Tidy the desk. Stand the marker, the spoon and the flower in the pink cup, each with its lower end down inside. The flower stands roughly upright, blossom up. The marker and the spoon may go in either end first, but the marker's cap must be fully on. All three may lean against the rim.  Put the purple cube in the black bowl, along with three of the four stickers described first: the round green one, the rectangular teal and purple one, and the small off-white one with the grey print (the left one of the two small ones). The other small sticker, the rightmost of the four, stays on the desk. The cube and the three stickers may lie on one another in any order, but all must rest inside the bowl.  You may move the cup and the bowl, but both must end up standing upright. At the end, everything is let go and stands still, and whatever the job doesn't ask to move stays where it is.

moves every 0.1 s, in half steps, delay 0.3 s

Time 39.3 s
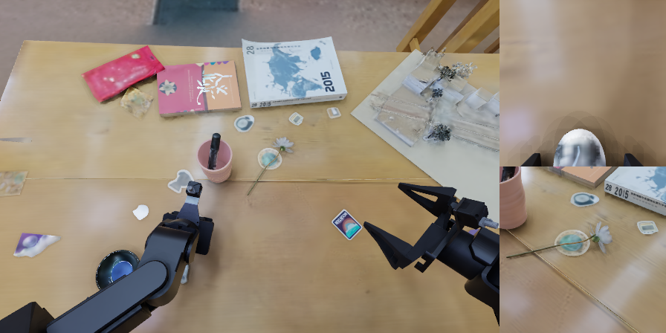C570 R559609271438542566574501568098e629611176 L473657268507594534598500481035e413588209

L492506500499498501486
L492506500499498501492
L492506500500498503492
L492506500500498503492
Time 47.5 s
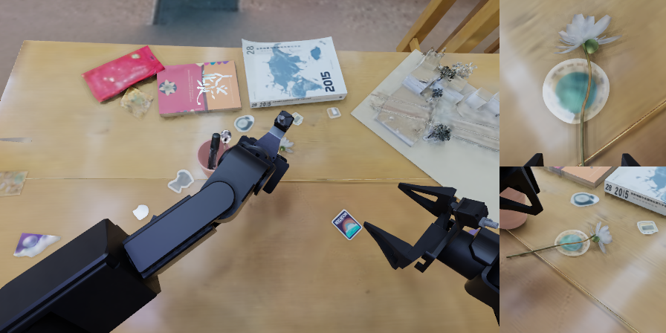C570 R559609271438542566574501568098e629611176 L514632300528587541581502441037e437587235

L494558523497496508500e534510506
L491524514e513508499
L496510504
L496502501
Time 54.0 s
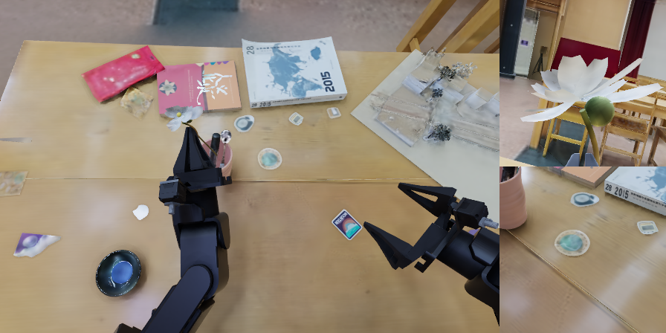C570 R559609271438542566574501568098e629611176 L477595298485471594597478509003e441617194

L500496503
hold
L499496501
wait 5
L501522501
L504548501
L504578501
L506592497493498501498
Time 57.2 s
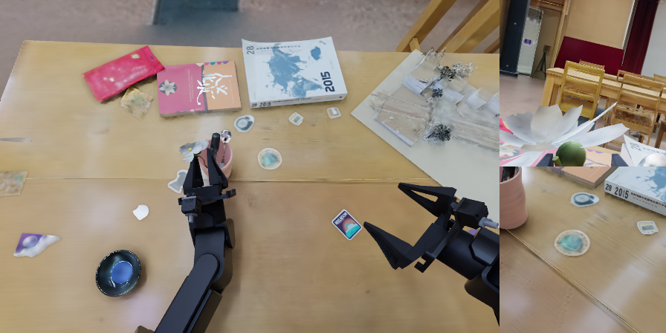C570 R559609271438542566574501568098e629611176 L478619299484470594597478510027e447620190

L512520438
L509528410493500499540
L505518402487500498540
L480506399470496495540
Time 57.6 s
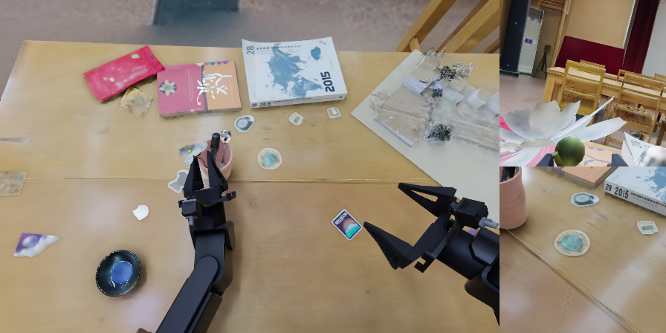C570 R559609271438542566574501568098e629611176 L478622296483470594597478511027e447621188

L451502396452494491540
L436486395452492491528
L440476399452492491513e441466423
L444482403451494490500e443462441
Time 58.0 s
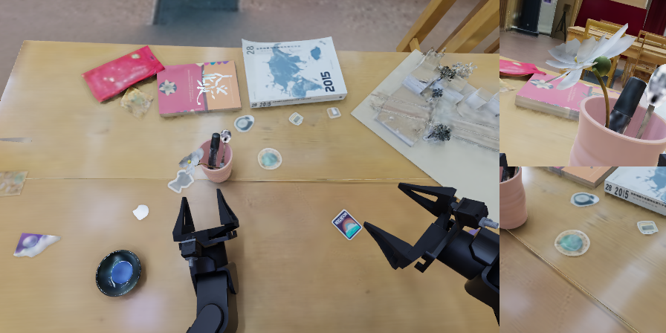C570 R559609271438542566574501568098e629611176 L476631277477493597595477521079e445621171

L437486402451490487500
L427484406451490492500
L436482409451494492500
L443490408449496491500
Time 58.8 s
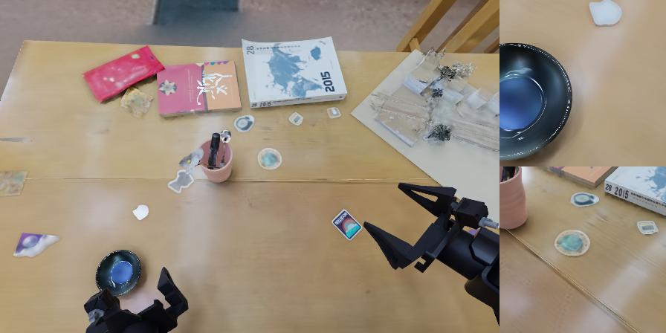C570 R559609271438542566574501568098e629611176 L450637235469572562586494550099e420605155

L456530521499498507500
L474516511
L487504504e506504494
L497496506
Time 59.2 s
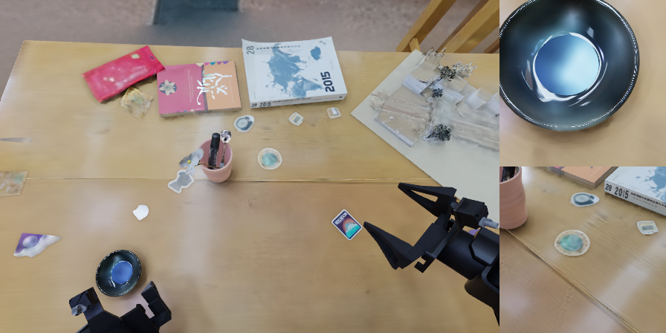C570 R559609271438542566574501568098e629611176 L443644231471582549585498552099e416601151

L497496503
L496498501
L496498501
L496498501
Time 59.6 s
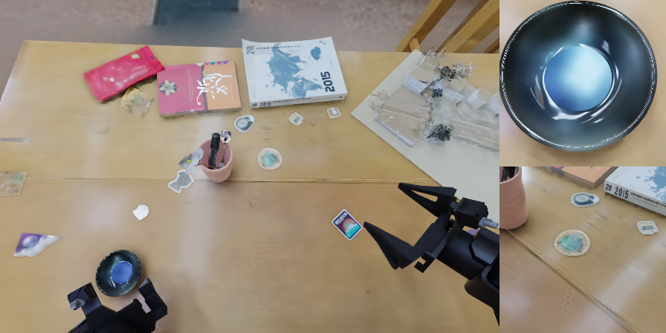C570 R559609271438542566574501568098e629611176 L441645231470582549585500553099e416601151

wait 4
L490520513
L483542522
L477550525
L477538531
L477516542
L477502548
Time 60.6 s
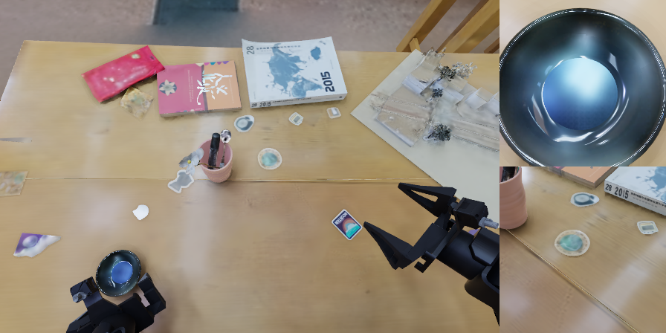C570 R559609271438542566574501568098e629611176 L439650234470582549585500552099e417602150

L483498545
L481498541
L486496528
L491494517
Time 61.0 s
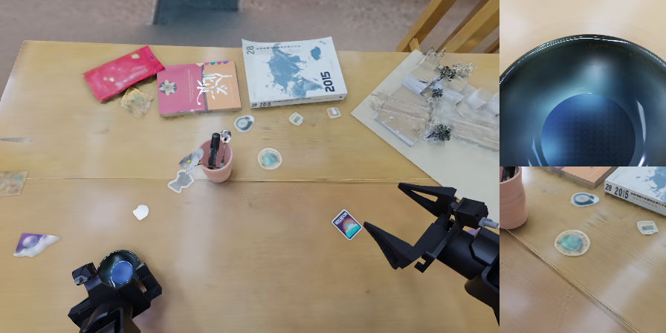C570 R559609271438542566574501568098e629611176 L435654239469582548585501553099e418603153

L500494511500500500460
L500494511501500499460
L501494513503502500460
L501496507500502500460
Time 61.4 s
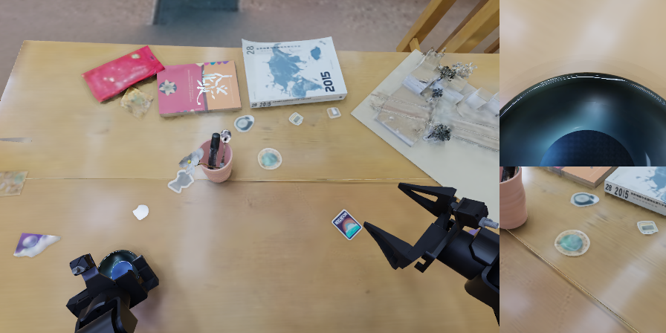C570 R559609271438542566574501568098e629611176 L433655242469582548585501553095e418603155

L500496506501502501460
L499496504
hold
hold
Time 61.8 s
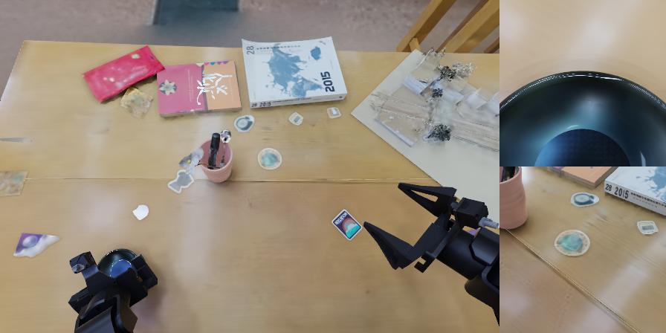C570 R559609271438542566574501568098e629611176 L433654244470582549585500553092e418604156

hold
hold
hold
hold
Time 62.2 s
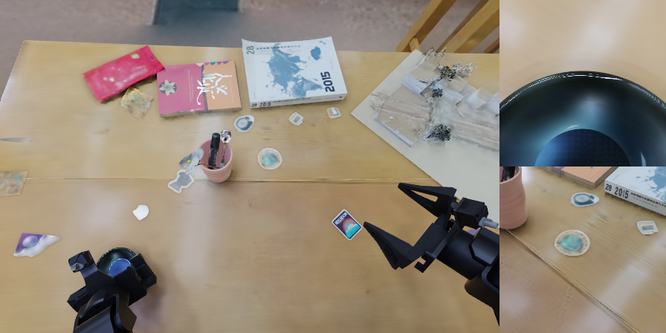C570 R559609271438542566574501568098e629611176 L433654244469582549585500553092e417603157

hold
L504472501
L508442503
L553434529504518499490
L596444552509530497490
L628474554504536496490
L635490552501538496490
L644498552503538494490
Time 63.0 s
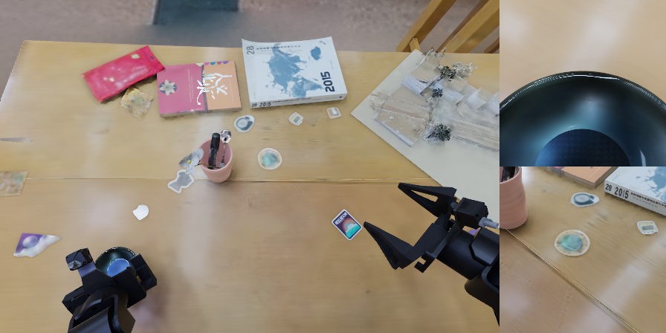C570 R559609271438542566574501568098e629611176 L437647245471582549588503548092e415602161

L642502551503536494490e564548566
L638504549500534497490e567544566
L637504551499534496490
L635500555501536496490
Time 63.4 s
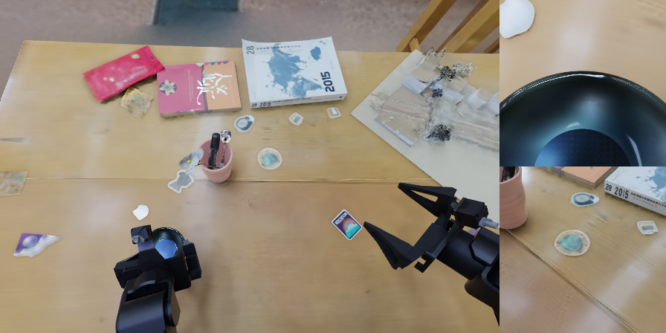C570 R559609271438542566574501568098e629611176 L462644255485581556597502522092e419606176

L632500555501534496490
L637502551500534497490
L640500551500536497490
L637498551500534497490e581514571
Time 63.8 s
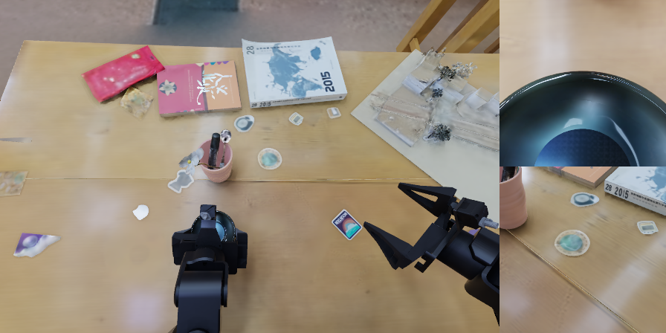C570 R559609271438542566574501568099e629611176 L487644264500582558600502497092e430612189

L632498552499534499490e584508569
L623500545499530499490
L607500543500524497490
L577514530500518497490
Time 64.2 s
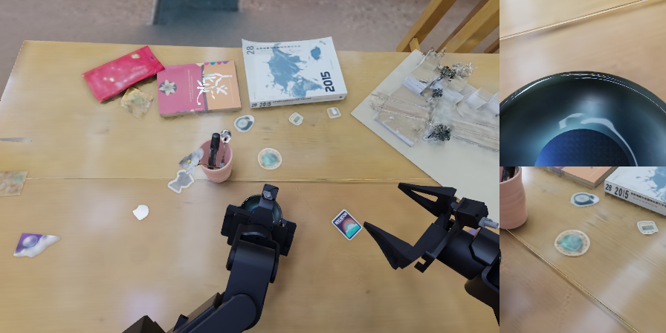C570 R559609271438542566574501568099e629611176 L513645273515582555596502470092e443614203

L558526522500512500490
L532536510497506500490
L524536507
L518516504
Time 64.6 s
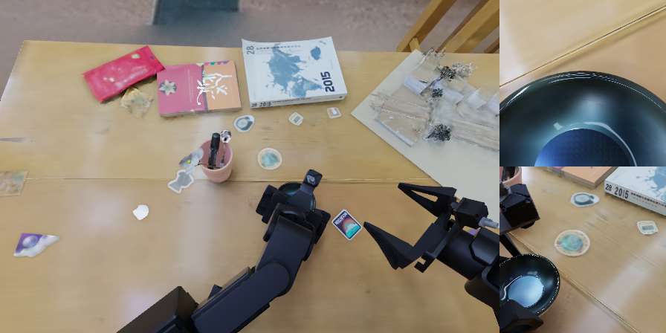C570 R559609271438542566574501568099e629611176 L530647280525582552589502455092e453614213

L518504499
L521494496
L521492496
L523492497
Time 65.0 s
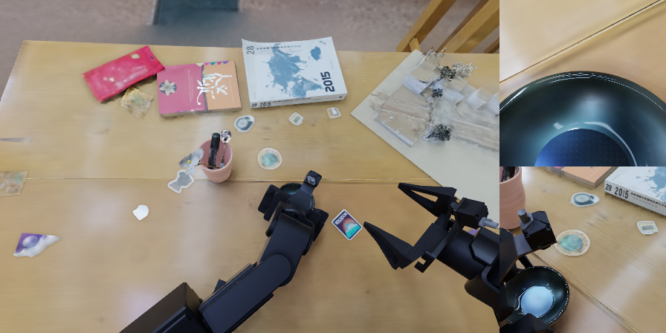C570 R559609271438542566574501568099e629611176 L530654281524582551589503454092e455614213

L517496497
L507498499
hold
hold
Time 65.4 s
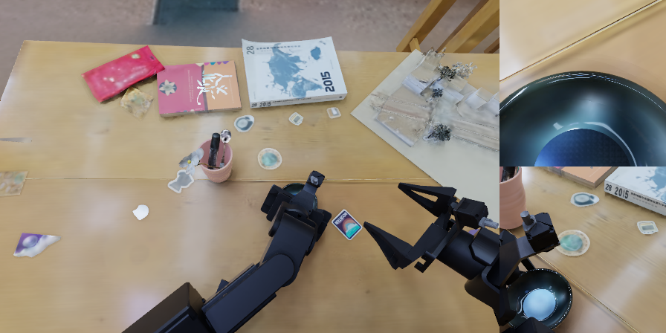C570 R559609271438542566574501568099e629611176 L532653281525582551589501454092e456614213

hold
L500508500
L500514500
L500512500500500500514
L500510497499500501508
L496482487500500500508
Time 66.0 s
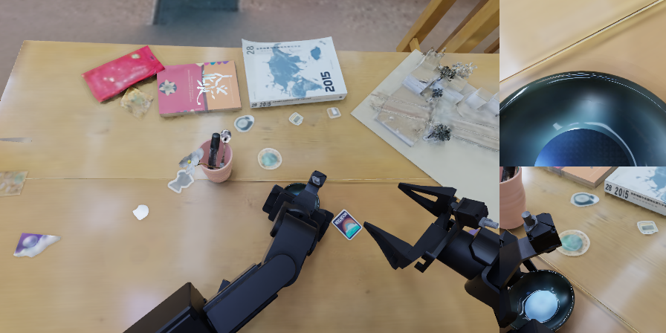C570 R559609271438542566574501568099e629611176 L533653281526582551589501453092e457614213

L492458477
R494514523499504499473 L483434472
R488528548497506497473 L466432469503498500500
R477548582493510496484 L425444472506482500500
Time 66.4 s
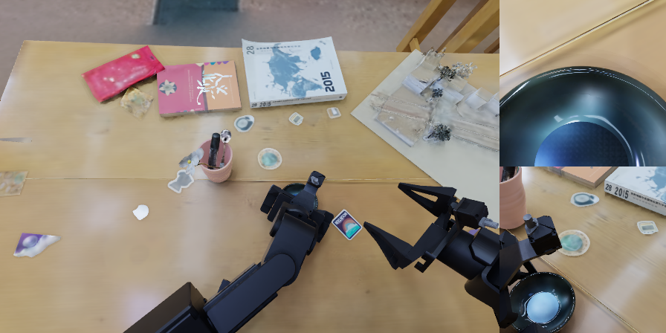C570 R559609271438542566574501568099e628612177 L533652280526583550589500454099e456614213

R468558602490512496500 L401454474507472499500
R462566607490512496500 L379464473504466499500
R465572607489512494500 L369460483507462499500
R465572607487512496500 L373458485510462499500e443500439
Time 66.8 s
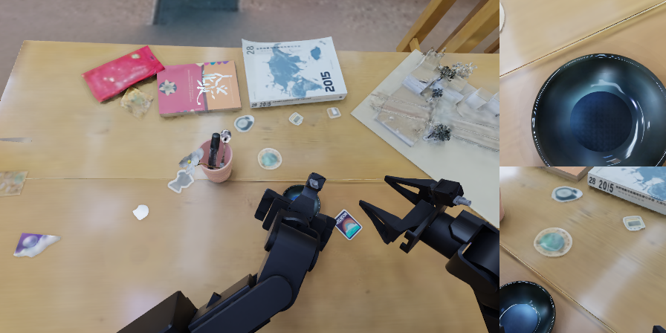C570 R558615281444546569577500564070e624614183 L526640275523581553592501460099e451614211

R465572607487512496500 L379462482508464500500e448498439
R465572607486510494500 L394470481506468500500
R465574604487510493500 L405470486506472500500
R468570599489510494500 L428476492506480500500
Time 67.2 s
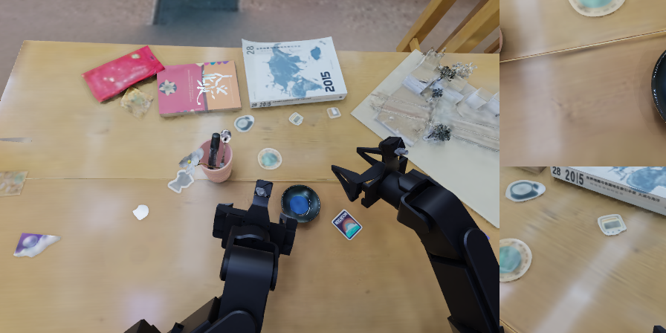C570 R552627301452552571583500556070e612616200 L504633271509579561599501484099e441614201

R465570587489510494500 L443484494504486501500
R467566572492506494500 L463492497503490503500
R464560558492502497500 L475496497501494501500
R476550541493500496500 L482498498
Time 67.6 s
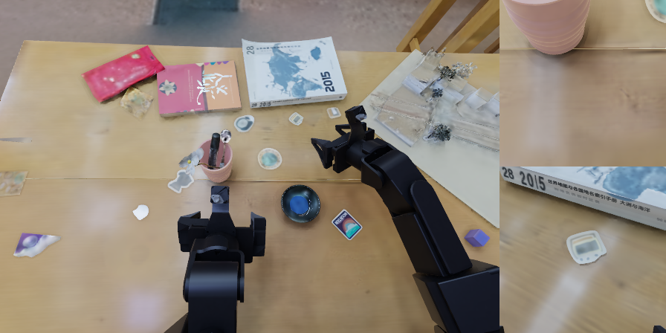C570 R547639321459557571587500549070e602613217 L490628269500577563600500500099e435613194

R479538529494498497500 L482498498
R486520514 L482500498
R489508506 L483500500
R490500501 L487500498e487492501
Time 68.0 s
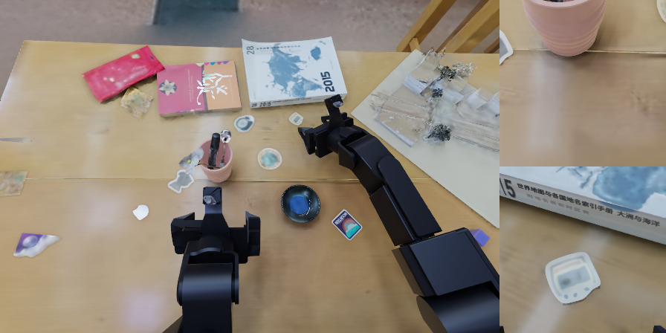C570 R543648332462559571588501547070e594608228 L488627268499577564600500502099e434613193

R489498503 L493500499e490494504
R487496501
R489496503 L506500500
R489494503 L506500500
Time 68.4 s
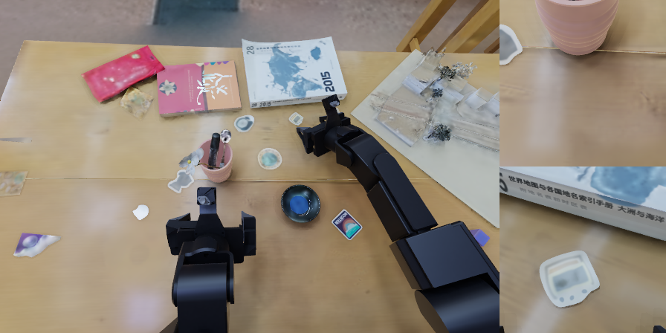C570 R542650333462561570588501547070e593607230 L486627268497577564600500505099e433613193

R494496503 L504498501
hold
L500496503
hold
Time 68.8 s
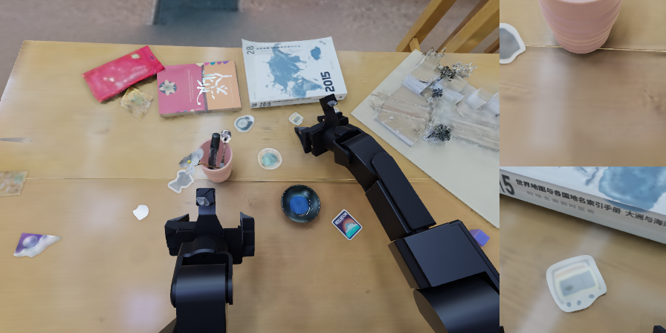C570 R541650333462561570588501548070e592606231 L486628268497577564600500504099e432612193

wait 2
R488506520
R478514538500496500500
R473520544497494500500
R481526538496496499500
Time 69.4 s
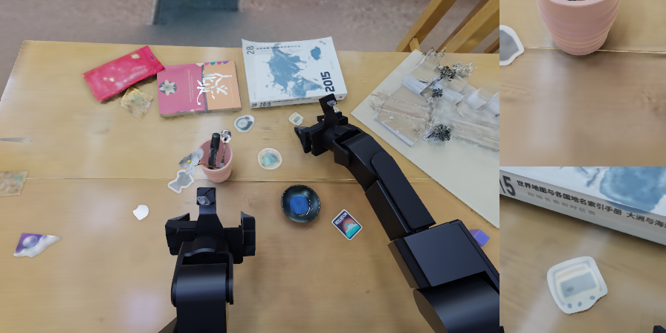C570 R541650334462560570588500548070e591605232 L486627268497577564600500504099e432612193

R497538517494498497500
R504542501493500496500
R509538494
R506534492
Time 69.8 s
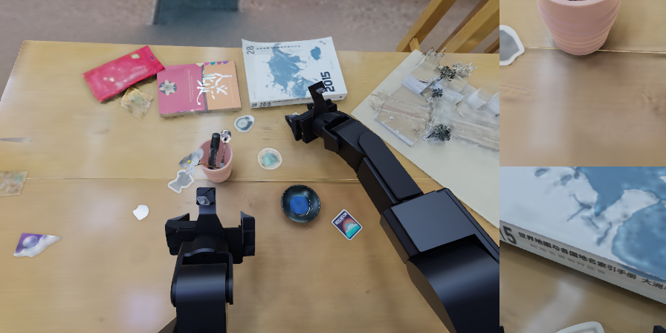C570 R535650343458558570586500551070e585596243 L486627268497577564600500504099e432612193

R504522493
R504522490
R504522490497500500495
R503522489497500500495
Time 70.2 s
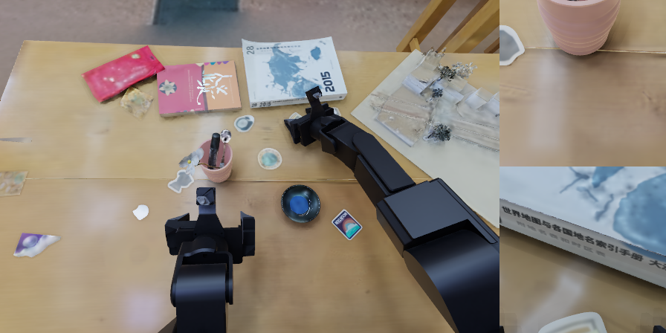C570 R535656343459560569586500551070e582592246 L486627268497577564600500504099e432612193

R503522489496500499490
R502516490496500499490
R503518489496500499490
R503516489497500500490
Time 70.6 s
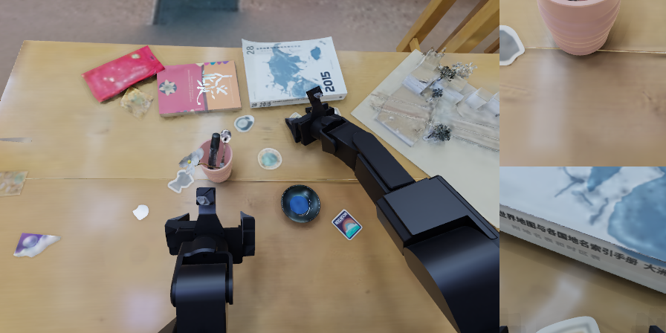C570 R536656344458558570586500551064e582591247 L486627268497577564600500504099e432612193

R503514492497500500490
R503514492497500500490
R503514492497500500490
R503514492496500499490
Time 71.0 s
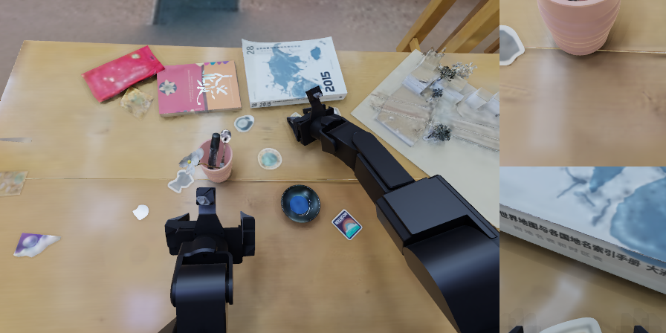C570 R536656344458558570586500552050e582591247 L486627268497577564600500504099e432612193

R502514490496500499490
R502514490497500500490
R503512492497500500490
R503512492497500500495
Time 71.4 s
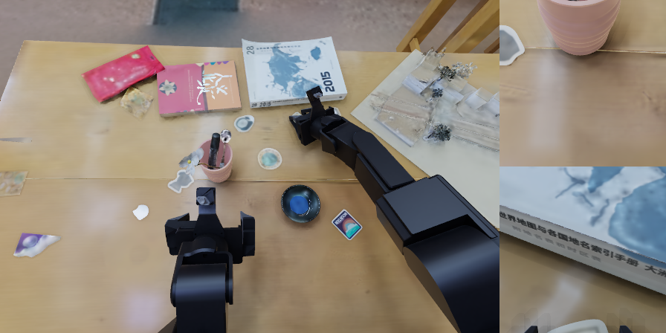C570 R536656344458559570586500551036e582591247 L486627268497577564600500504099e432612193

R503512492497500500495
R503512492497500500495
R501484493497500500505
R501454496
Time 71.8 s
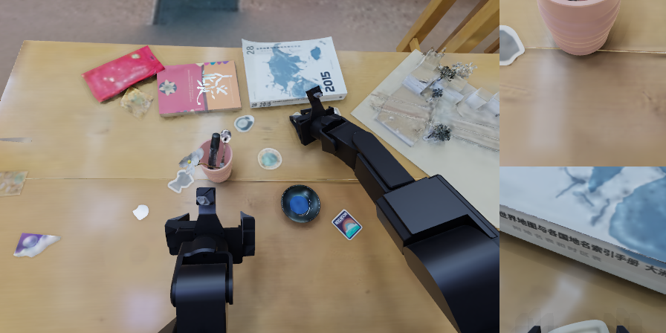C570 R536656344458559570586500552036e582591247 L486627268497577564600500504099e432612193

R500422486506496506500
R514394489511492506505
R512396455515476507500
R502408422517462509505
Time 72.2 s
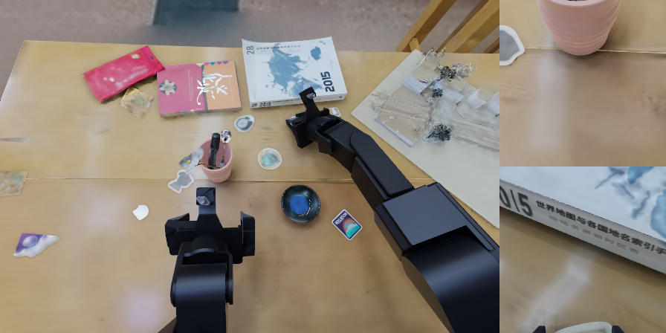C570 R532655339458565564584500554031e584596243 L486627268497577564600500504099e432612193

R500500500500500500505
R500500500500500500500
R479474496500488503505
R487442507514494509500
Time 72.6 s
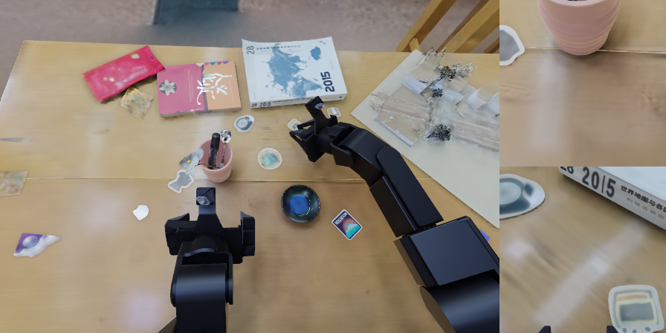C570 R533649326448564556575502566025e594605232 L486627268497577564600500504099e432612193

R513466519508502503505
R514472517507502501505
R514474517507502501500
R514474517507502501505
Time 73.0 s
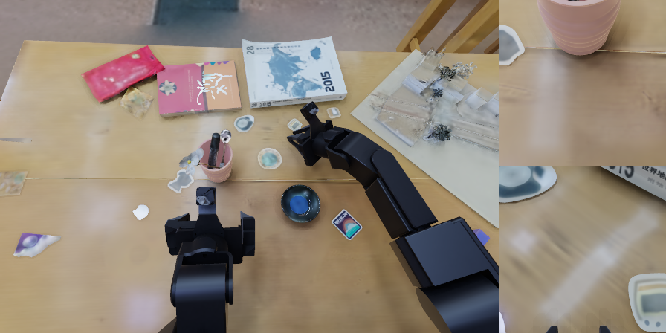C570 R530650324447566552572504569019e593605232 L486627268497577564600500504099e432612193

R510474516507502501500
R501480510506502503505
R499486504503500503505
R501492504
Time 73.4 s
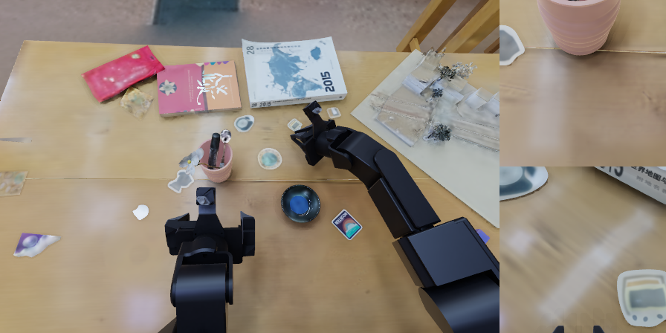C570 R532650325447566554573503569013e594605232 L486627268497577564600500504099e432612193

R504496504500502500505
hold
R500500500500500500505
R500500500500500500505
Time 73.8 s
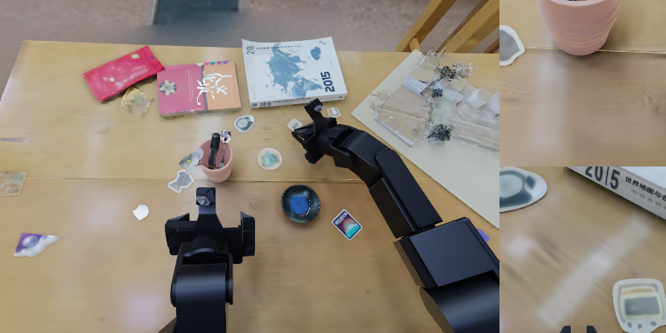C570 R532648325447564555573502568007e594605232 L486627268497577564600500504099e432612193

hold
R500500500500500500505
hold
hold
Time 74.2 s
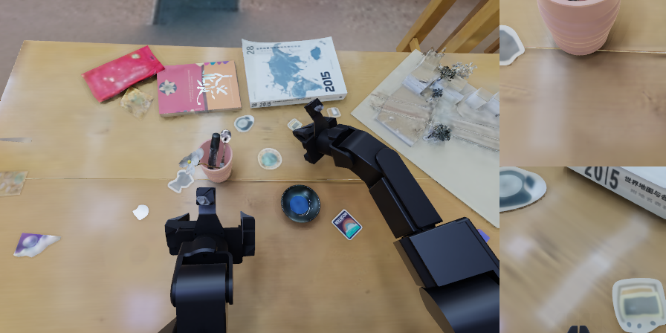C570 R532648325447564555573502568000e594605232 L486627268497577564600500504099e432612193

hold
R503506523497512497500
R507512544496526496500
R502512557494530494500
R483512554493528496500
R483516539493522499500
R488522525493516499500
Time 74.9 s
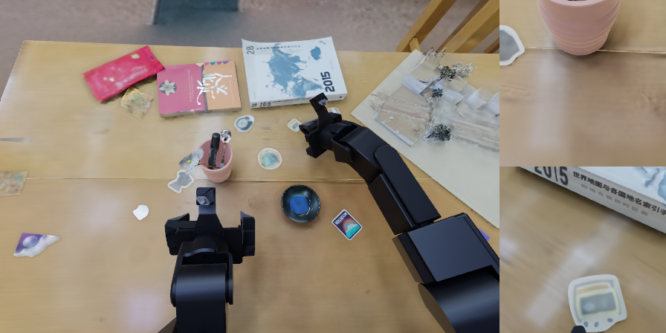C570 R536649331456567560581501558000e592603234 L486627268497577564600500504099e432612193

R496530510494510497500
R492530500496504499500
R487524496
R486522494
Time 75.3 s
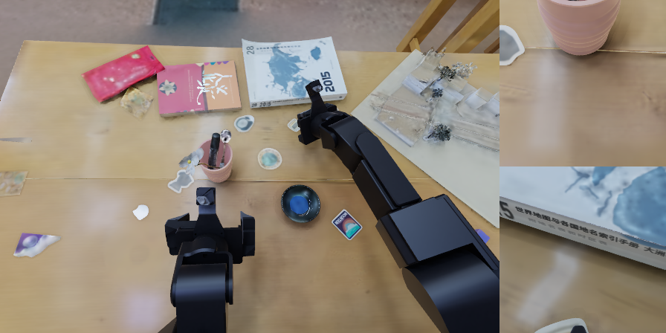C570 R536651339467569565589500545000e585599240 L486627268497577564600500504099e432612193

R483512497
R483504497
R487502484
R492502472
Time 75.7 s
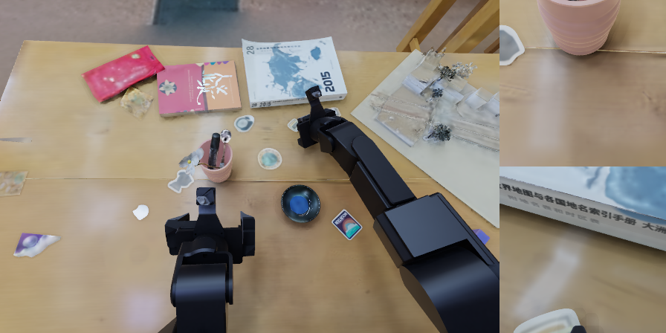C570 R537656339468569565590501543000e584599240 L486627268497577564600500504099e432612193

R497500466
R510508462
R522504468
R519500470
